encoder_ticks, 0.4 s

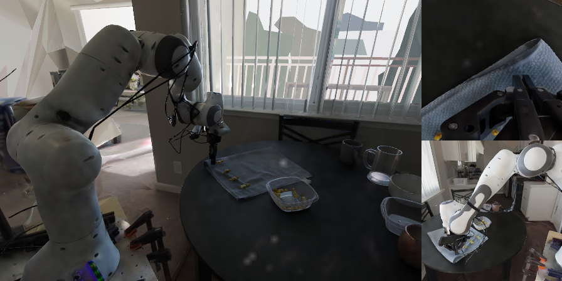R joints 17 46 10 -98 -8 142 74, 596 296 42, -2 1 -100, 67 74 -1, 7. Camera 35 -514 601, 51 75 -41, 82 -57 -1
2245,2566,2159,937,1952,3667,2885,7

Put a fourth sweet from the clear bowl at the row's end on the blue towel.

2256,2577,2149,951,1953,3673,2901,0
